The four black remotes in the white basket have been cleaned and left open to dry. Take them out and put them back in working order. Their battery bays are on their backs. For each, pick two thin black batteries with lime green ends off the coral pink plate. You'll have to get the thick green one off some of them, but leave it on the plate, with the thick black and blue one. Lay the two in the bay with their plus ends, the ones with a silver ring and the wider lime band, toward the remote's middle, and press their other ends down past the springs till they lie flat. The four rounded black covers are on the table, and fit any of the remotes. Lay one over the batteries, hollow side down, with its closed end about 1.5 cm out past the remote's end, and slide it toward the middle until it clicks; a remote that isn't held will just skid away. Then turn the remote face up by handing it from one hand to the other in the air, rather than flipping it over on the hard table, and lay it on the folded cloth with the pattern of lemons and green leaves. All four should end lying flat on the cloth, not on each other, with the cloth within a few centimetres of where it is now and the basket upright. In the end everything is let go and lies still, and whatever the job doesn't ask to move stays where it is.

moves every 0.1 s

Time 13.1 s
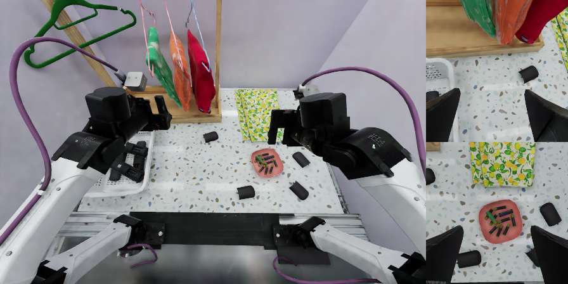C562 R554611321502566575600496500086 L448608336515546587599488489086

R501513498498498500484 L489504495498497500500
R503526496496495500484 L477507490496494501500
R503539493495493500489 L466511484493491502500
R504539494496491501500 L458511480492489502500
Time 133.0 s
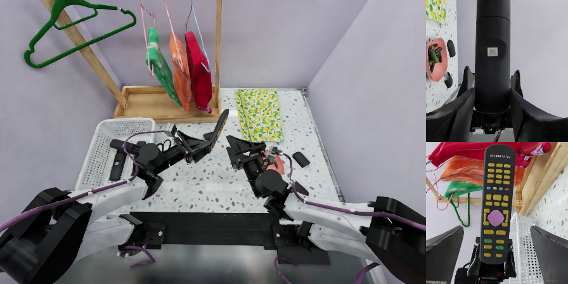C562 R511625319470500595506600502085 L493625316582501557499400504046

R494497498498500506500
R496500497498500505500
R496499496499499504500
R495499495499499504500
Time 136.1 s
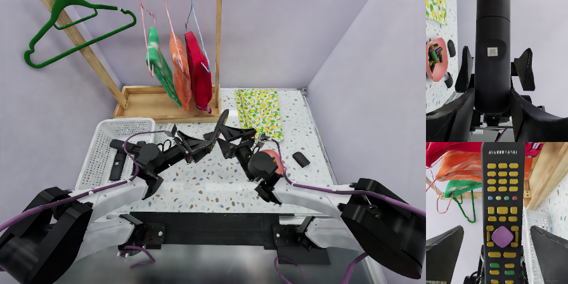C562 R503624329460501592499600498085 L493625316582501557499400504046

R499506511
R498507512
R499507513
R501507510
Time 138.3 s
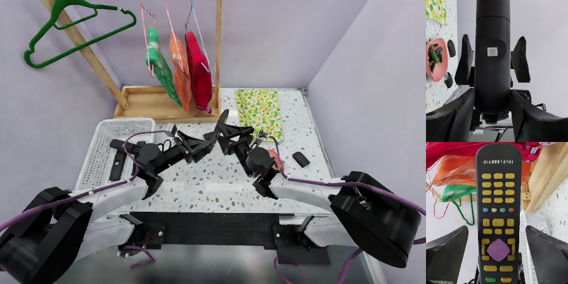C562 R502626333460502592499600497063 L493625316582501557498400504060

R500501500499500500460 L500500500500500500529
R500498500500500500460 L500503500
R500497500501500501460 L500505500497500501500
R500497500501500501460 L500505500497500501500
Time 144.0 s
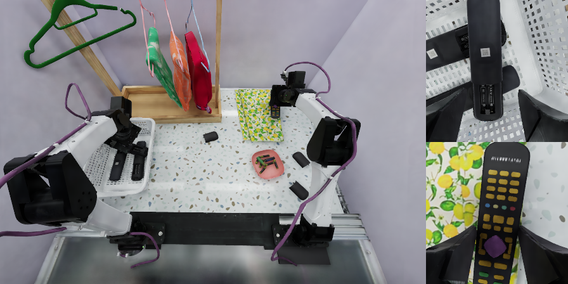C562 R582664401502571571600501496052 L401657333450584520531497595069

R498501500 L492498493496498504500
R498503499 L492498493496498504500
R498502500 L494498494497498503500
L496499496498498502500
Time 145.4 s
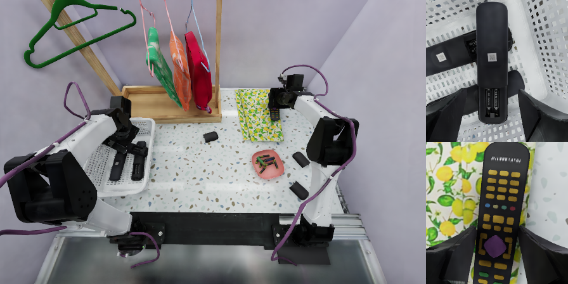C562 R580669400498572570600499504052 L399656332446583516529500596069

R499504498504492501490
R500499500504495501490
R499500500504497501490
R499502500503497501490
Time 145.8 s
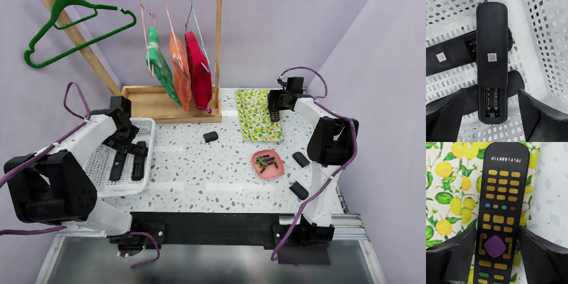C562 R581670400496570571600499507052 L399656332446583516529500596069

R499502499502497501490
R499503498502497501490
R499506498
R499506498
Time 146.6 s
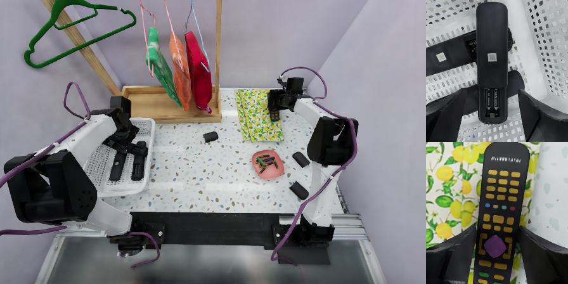C562 R581670401496569573600499507052 L399656332446583516529500596069

R499506496499498502515
R500505496499498501514
R500504495
R501504495
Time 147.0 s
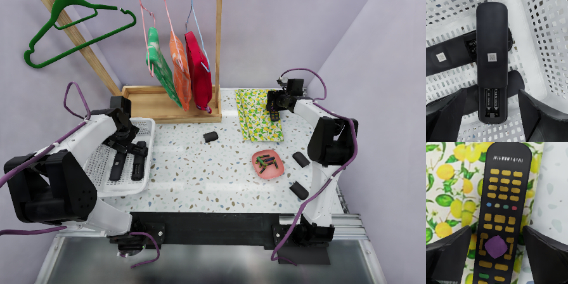C562 R580672401494568573600500509065 L399656332446583516529500596069

R500502496
R500499498
R500498499
R500498499
R500498499
R500498499
R500498499
R500498499
R500498499
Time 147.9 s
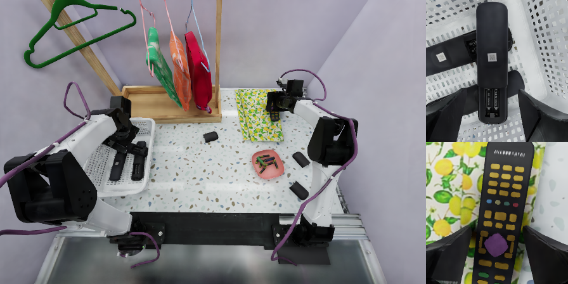C562 R580672400493569572600500509065 L399656332446583516529500596069

R500498500
R500497500
R500497500
R500497501
R500497501
R500497501
R500497501 L498503500499500497500
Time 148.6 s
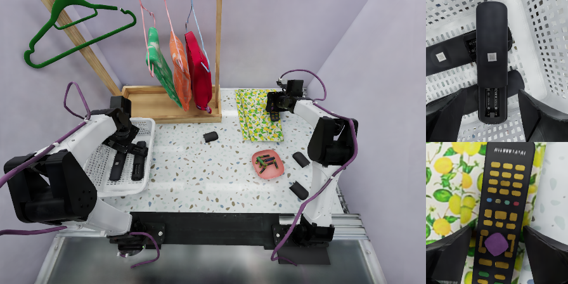C562 R580673400493569572600500509065 L399656332446583516529500596069

R500497501 L496505500498500494500
R501497501 L494508500497500491500
R500497501 L494509501496501490500
R500497501 L497509500496503489500
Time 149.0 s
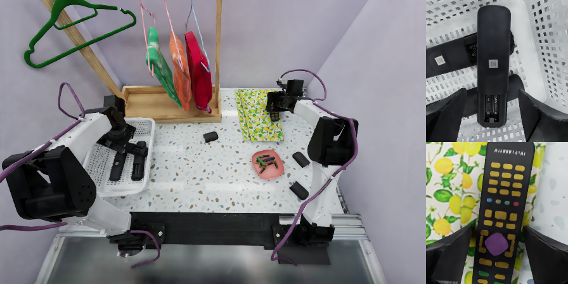C562 R580672400493569572600500509065 L396658332452587514526499596069

R500498501 L498509500496503489500
L501512499497503492500
L503515499498503495500
L504517500498503497500
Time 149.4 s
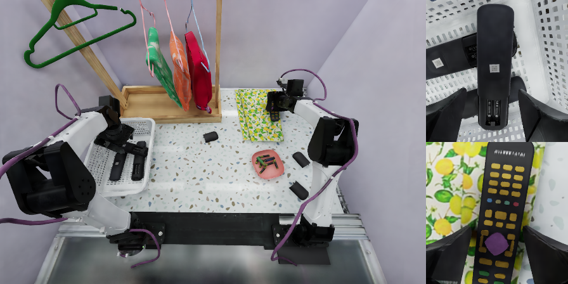C562 R580672400493569572600500509065 L395661332459590512527500596069

L504518499498503498500
L503517498498503499500
L503517497
L502517497
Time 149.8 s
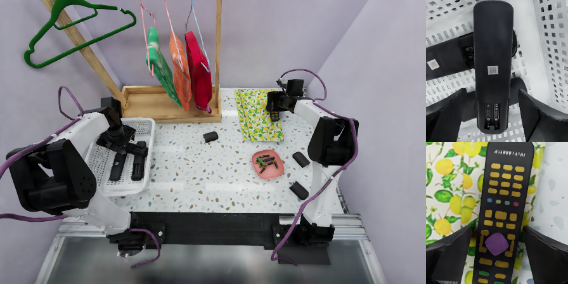C562 R580672400493569572600500509065 L396663332460591511528500596069

L502516498
L502517498
L502517499
L502515499
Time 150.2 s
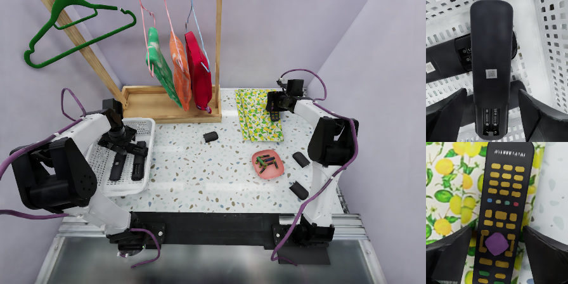C562 R580672400493569572600500509065 L396666333460591511528500596069

L502512498
L502510497
L502509496
L503509496
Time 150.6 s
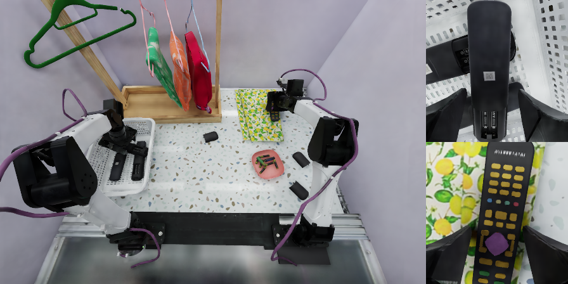C562 R580672400493569572600500509065 L396667333460591512528500596069

L503509495
L502507496
L502504499
hold
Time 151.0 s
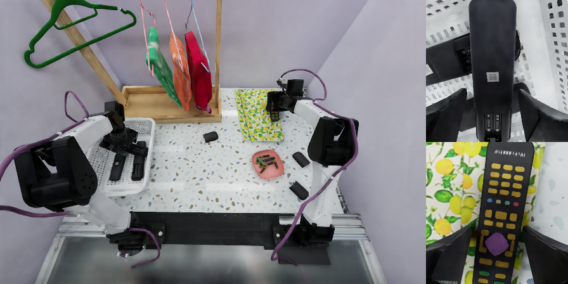C562 R580672400493569572600500509065 L396668332460591511529501596069

hold
hold
hold
hold
L500500499500500500460
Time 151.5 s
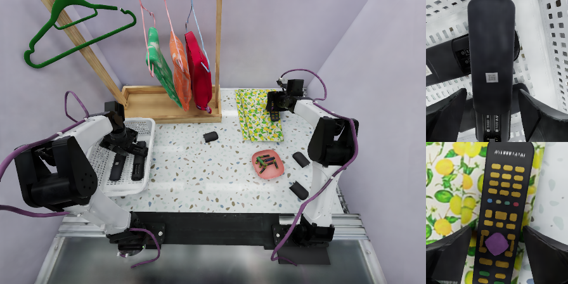C562 R580672400493569572600500509065 L396669332460591511529501596063

L500500499500500500460
L500500499500500500460
L500500499500500500460
L500500499500500500460
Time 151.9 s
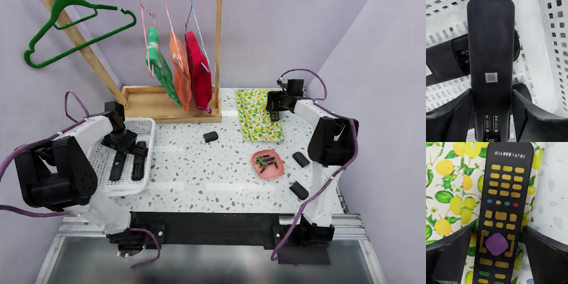C562 R580672400493569572600500509065 L396669332460591511529501596050

L500500499500500500460
R500488500 L500486499
R500476500 L500473499
R499465491499505502500 L503453492
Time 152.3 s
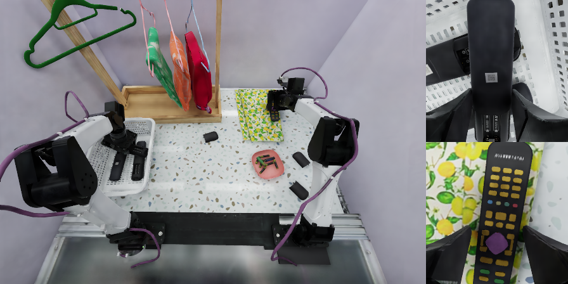C562 R580669400493569572600500509065 L396668332461591510529502596050

R498459481497509504500 L504433486
R496467470495514506500 L507428479503500501490
R497481463493516507500 L508431472505499502490
R494503457490517507500 L511442466503499501490
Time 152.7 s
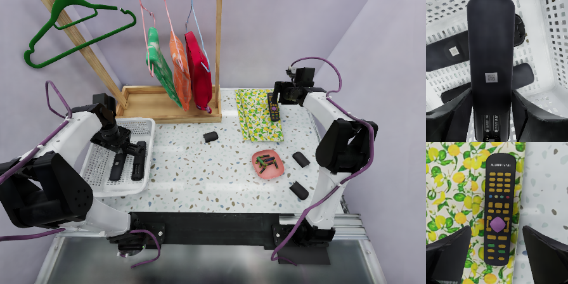C562 R581654395498568574600504498065 L397652326460591512529501596050

R491519454488517507460 L518456464501500501490
R489523454488518507460 L525465462
R490518456489518507463 L529472462499501500490
R492511459491518507489 L534477466499501500490
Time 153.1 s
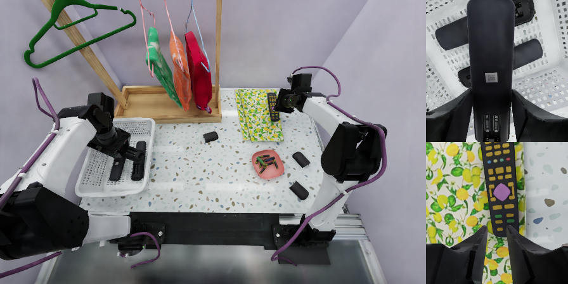C562 R578657384504574567598510483021 L405643317461591513533500594050

R493507461492518507493 L537481472
R494510459491519507500 L541484476500500501490
R493513457491519507500 L542488480
R493516455490518507500 L539490482501498503490
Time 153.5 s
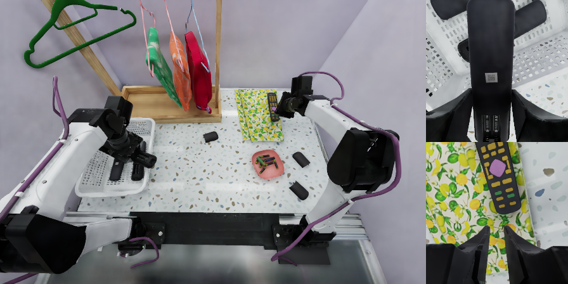C562 R577655374509577563593516467017 L420640311464592515539501592050

R493516454489518506500 L538490484501497504490
R495515466491514504500 L522490488502495504490
R496515466491514504500 L521490490502495504490
R495517463491515504500 L524491493502495504490
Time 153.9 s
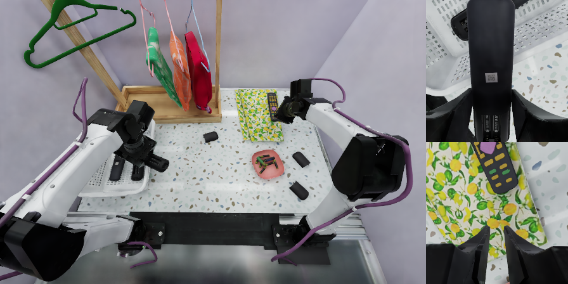C562 R575655367512580558587520455017 L431640308464592515541501591050

R495519455489517505500 L532491495502497505490
R496516463491513504500 L525491498503498504490
R496515464491513504500 L524491501503496504490
R497516462491515504500 L525491502504496504490
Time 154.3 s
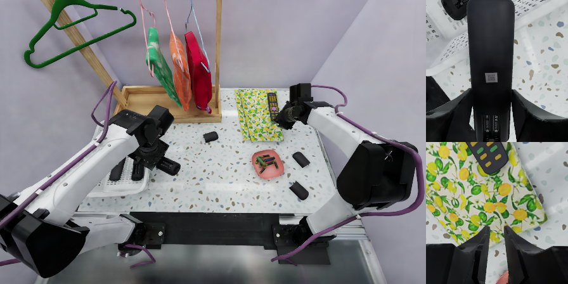C562 R573655359514583554580522444017 L442641306464592515543502590050

R495519455489516504500 L533491503503497504490
R496518462490513503500 L525491503503498503490
R496517462490513503500 L524492503503497503490
R497518461490515503500 L526493502503497503490
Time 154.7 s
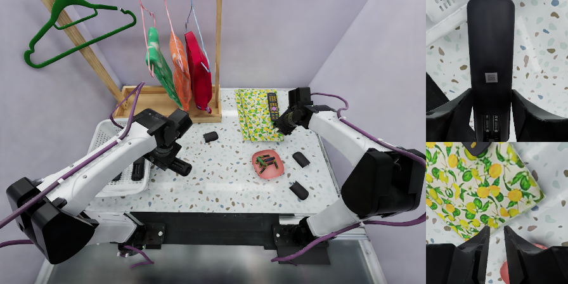C562 R571655351515586549572524435017 L453642306464592516545502589050

R497520453488516504500 L535494502503498503490
R497518461489513502500 L527494501503499503490
R498518461489513503500 L525495502503498503490
R498519459489515503500 L526495502503498503490
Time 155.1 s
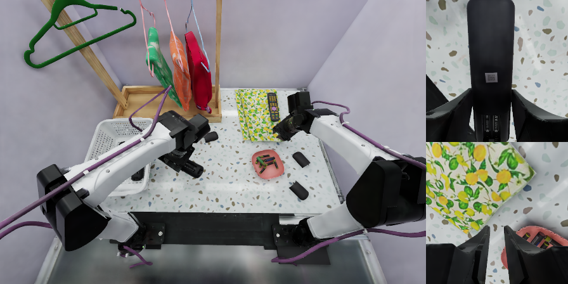C562 R570655344516589543562525426017 L464644306463591518547502588050

R497521452487516504500 L535497503503499502490
R498519459489513502500 L527497502502499502490
R498519460489513502500 L526499501502499502490
R498521458488514502500 L527499503502498502490
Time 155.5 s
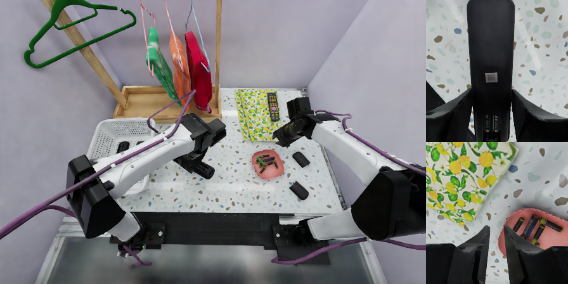C562 R568656336516591538552525418017 L475646306463591519550502587050

R497524451487516503500 L535502503502499502490
R498521459488513502500 L527501501
R499522463489512502500 L526503500501500502490
R500523467489511502500 L525504502
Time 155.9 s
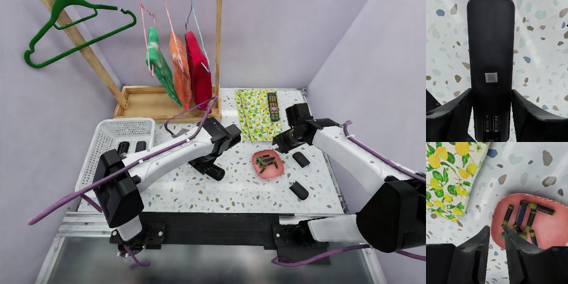C562 R567657329516593532541524412017 L485650306463590520552502585050

R499527464488511502500 L534507504502500501490
R499524468489508501500 L525505502
R498520474491505501500 L525508500501501501490
R498517479492502500500 L526509502
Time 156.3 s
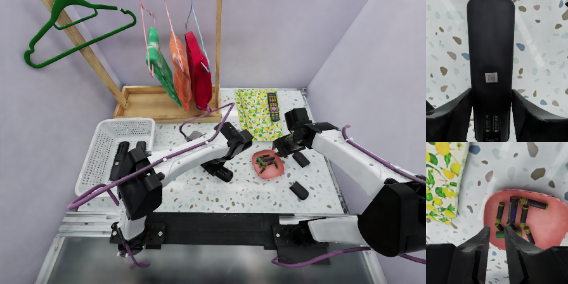C562 R567659326516594529534522408017 L494656307462590521554503584050

R499516480492501500500 L534512505502500499490
R499516481492501499500 L527509504
R499517481492501499500 L525511502501500500490
R499515483493500499500 L521508503502500499490
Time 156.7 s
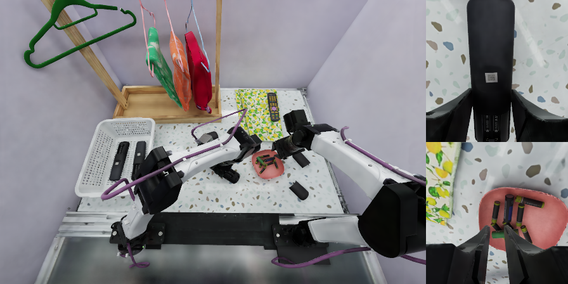C562 R566661323516595526533519408017 L502662307462590522556504583050

R500511488494500500500 L522507505
R501506494496500500500 L520508503502500499490
R501503498 L518506503
R501503499 L514504503
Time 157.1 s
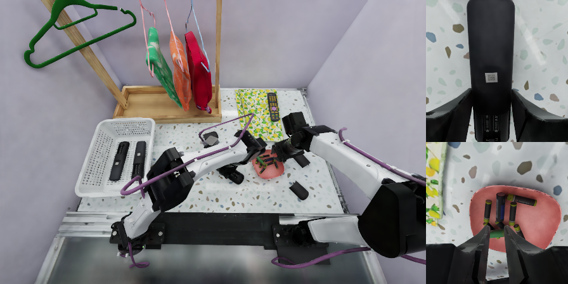C562 R566662321516596523533517407017 L507667308462590522557504582050

R501503500 L511502503502499499490
R501502501 L508501503
L508500503
L508501503
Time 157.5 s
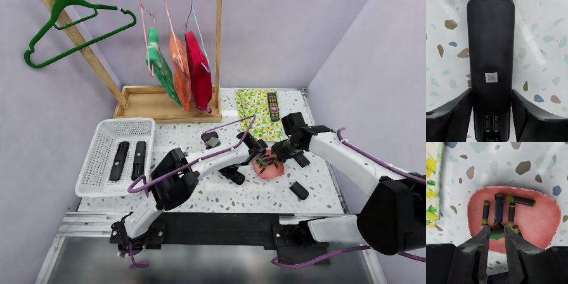C562 R566663321516596522533515407017 L509670308462590522557504582050

R500499502 L508500503502500499490
R500499502 L508499503
R500499502 L507496502
R500498502 L506494502
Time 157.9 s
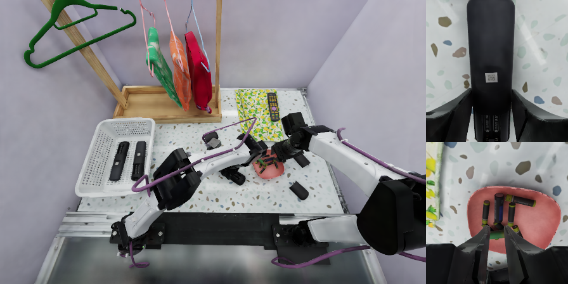C562 R566663321516596522533515407017 L510672308462590523558504582050

R500498501 L505493502
R500498501 L504492502
R500499501 L504492502
R500498501 L504492502
R500498501 L502493501
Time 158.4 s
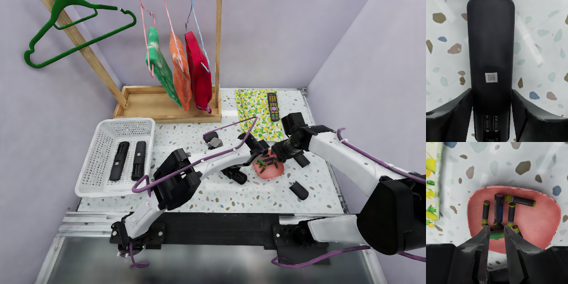C562 R566663321516596522533515407017 L512671309464590524558501582050

R500498501 L498496500
R500499501 L495499499
R500499502 L495499499
R499499501 L496499500
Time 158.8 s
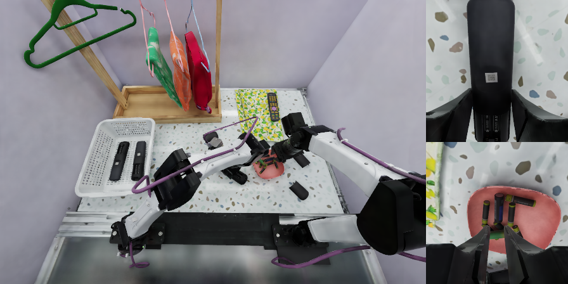C562 R566663321516596522533515407017 L511671308463590523557502582050

R500498501 L498499501
R500499501
hold
R499499501
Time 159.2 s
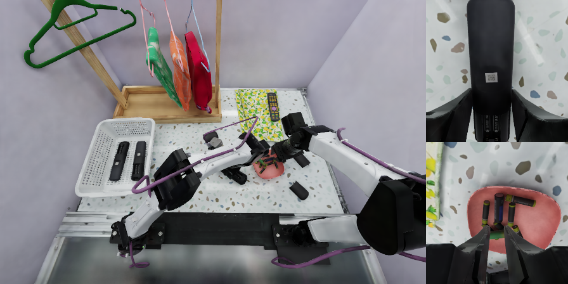C562 R566663321516596522533515407017 L511670308463590523557502582050

R499499501
hold
L499505501501499500490
L498508500
L498509500
L498512500
L499514500
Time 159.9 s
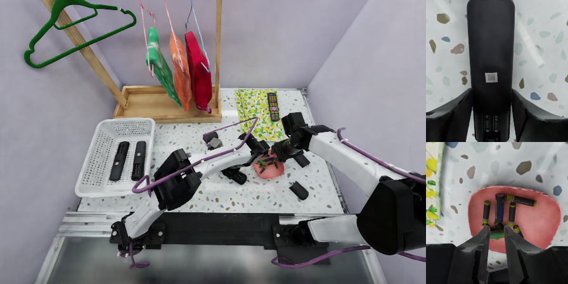C562 R566663321516596522533516407017 L511671308463590524557502582050

L499513500
L500514500
L500516501
L500514501
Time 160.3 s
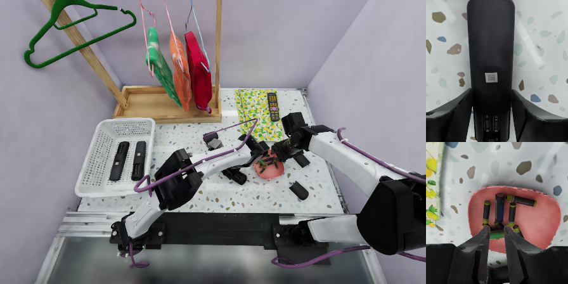C562 R566663321516596522533516407017 L511673308463590524557501582050

L499512500
L499509499
L499507499
L498507499
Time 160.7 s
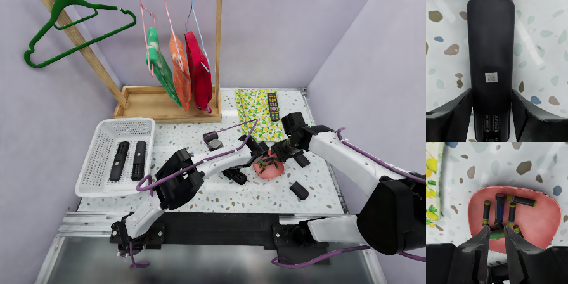C562 R566663321516596522533516407017 L511674308463590524557501582050

L498507499501499500523
L498506499501499500523
L500503500501499499522
L503502503
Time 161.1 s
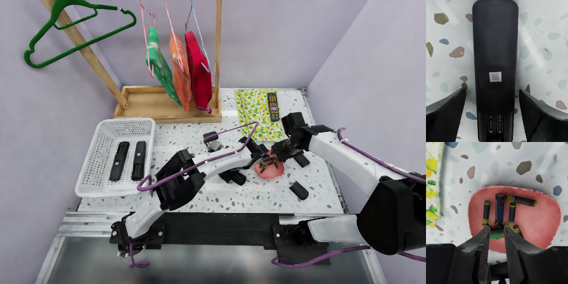C562 R566663321516596522533516407017 L510675307461589524557503582071

L505502502501500497500
L505502502501500497500
L505502502
L505502502
